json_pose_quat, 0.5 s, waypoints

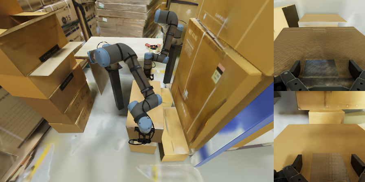R -298 236 -145, -23 19 -96, -63 -78 0, 88. L -737 585 -141, 24 -18 -95, 63 78 0, 88. Camera -1054 850 745, 58 -37 -72, -56 -83 -2
{"right": {"position": [-0.298, 0.236, -0.145], "rotation": [0.051, -0.932, 0.331, 0.140], "gripper": 0.088}, "left": {"position": [-0.737, 0.585, -0.141], "rotation": [0.144, 0.328, 0.932, -0.048], "gripper": 0.088}}

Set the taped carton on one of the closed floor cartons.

{"right": {"position": [-0.296, 0.240, -0.237], "rotation": [0.053, -0.932, 0.329, 0.144]}, "left": {"position": [-0.732, 0.584, -0.238], "rotation": [0.147, 0.327, 0.932, -0.048]}}
